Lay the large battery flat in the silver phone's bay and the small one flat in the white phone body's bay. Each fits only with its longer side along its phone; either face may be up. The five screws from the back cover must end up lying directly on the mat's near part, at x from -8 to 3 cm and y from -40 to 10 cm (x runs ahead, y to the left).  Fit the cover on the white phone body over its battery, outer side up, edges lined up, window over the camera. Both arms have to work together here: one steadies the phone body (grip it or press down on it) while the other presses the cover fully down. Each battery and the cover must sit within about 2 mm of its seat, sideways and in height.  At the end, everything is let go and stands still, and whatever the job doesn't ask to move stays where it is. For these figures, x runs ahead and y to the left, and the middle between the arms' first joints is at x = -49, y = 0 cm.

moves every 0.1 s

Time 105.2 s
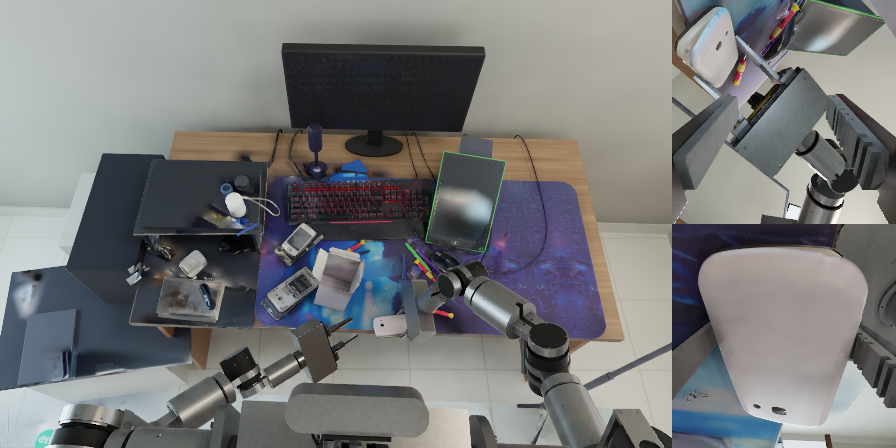C561 R541851367471596498508501400062e602753325 L508828359582516555476422558036e399790284

L507502501513506512477
L506502501513506512492
L506502501513506511500
L506502501513506511500
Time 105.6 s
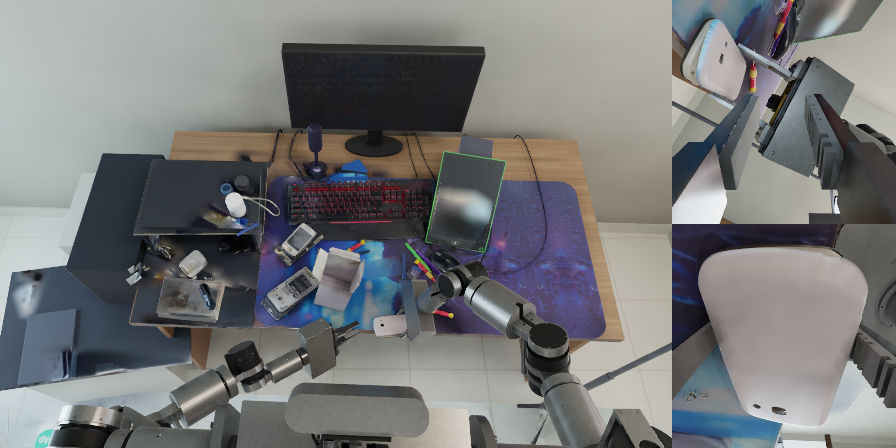C561 R541851367471596498508501400062e602753325 L511829359584519551495409542022e399789289

L507502501514506512500
L507503501514506512500
L506503501513506511500
L506503502513506511500
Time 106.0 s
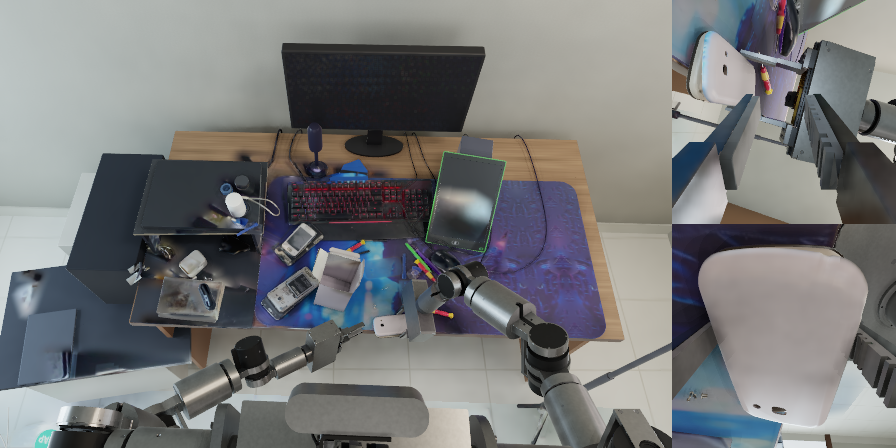C561 R541851367471596498508501400062e602753325 L513830359585522548511404525022e400788293

L506502502513506512500
L506502502513506512500
L506503502514506512500
L507504501514507512500
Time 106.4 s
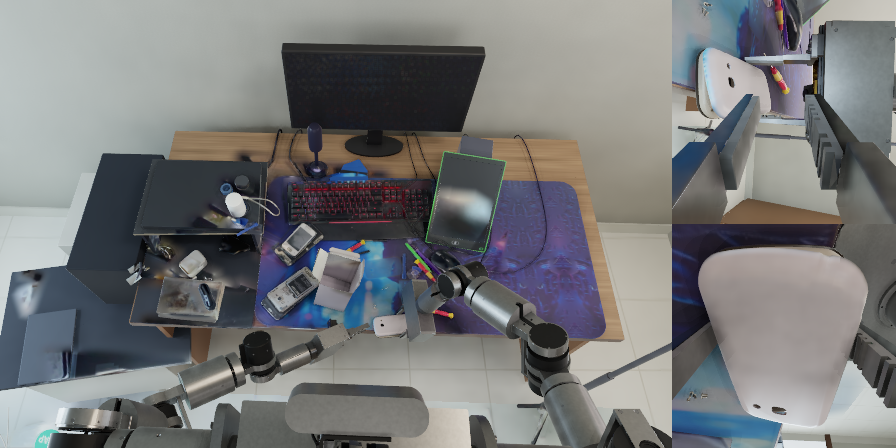C561 R541851367471596498508501400062e602753325 L516831360585528545531405500022e400786300

L507503502513507511500
L506503503513506511500
L506503503514506512500
L506504502514506512500
